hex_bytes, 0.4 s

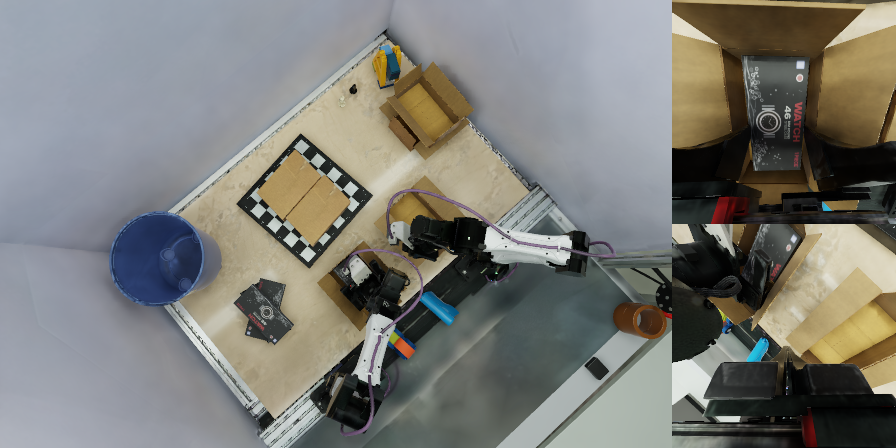R 229 1198 38, -47 85 -23, 9 31 95, 0. L 90 1306 -49, -37 85 38, 73 1 68, 80. Camera 1353, 0 99 11, 100 0 0

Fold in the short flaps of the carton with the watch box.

800800800800800800FFF8007EF7F581A7EE80C000
